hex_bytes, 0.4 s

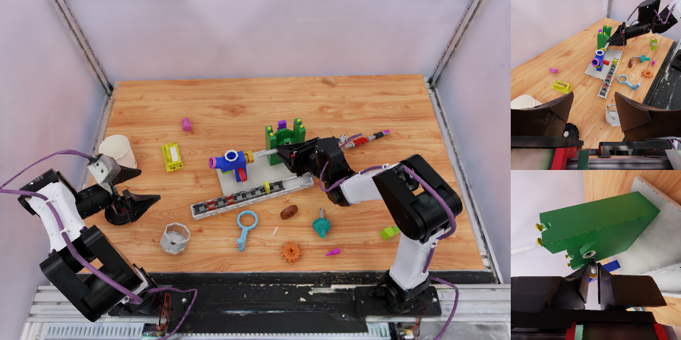R 41 851 573, -50 37 78, 11 93 -36, 13. L -290 738 408, 76 21 62, 63 0 -78, 85. Camera 955, -3 86 51, 100 4 0

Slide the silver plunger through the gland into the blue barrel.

8057E980781080C803FFF7EE8047FC7F97E57FA000
